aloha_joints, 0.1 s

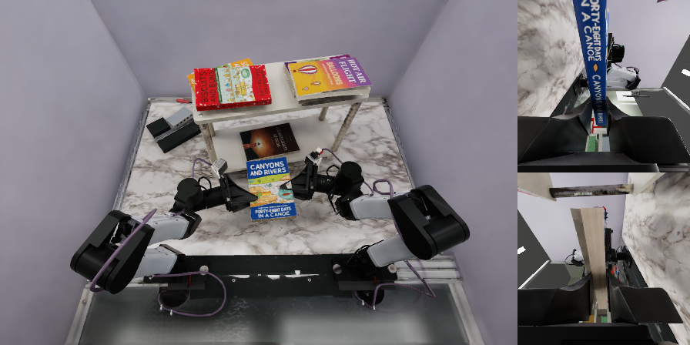R joints 21 87 20 65 -57 89, 217 -48 174, 21 98 -1, -2 -1 -100, 23. L joints -27 76 11 66 47 -91, 184 53 176, 28 -96 -1, 2 0 100, 23. Camera -110 43 851, 49 -1 -87, -1 -100 0
[-0.463, 1.324, 0.190, 1.145, 0.827, -1.586, 0.26, 0.365, 1.526, 0.356, 1.143, -0.986, 1.547, 0.26]

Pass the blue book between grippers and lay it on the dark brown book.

[-0.463, 1.323, 0.190, 1.147, 0.826, -1.586, 0.00, 0.367, 1.526, 0.354, 1.153, -0.987, 1.551, 0.00]
